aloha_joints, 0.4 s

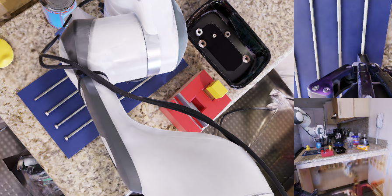R joints 8 28 3 -93 -2 122 64, 669 133 17, 0 0 -100, 80 60 0, 3. Camera 455 200 708, 10 -19 -98, -2 -98 19
[0.147, 0.481, 0.058, -1.626, -0.034, 2.124, 1.125, 0.03]

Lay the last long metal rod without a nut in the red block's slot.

[0.144, 0.465, 0.061, -1.610, -0.027, 2.086, 1.121, 0.00]
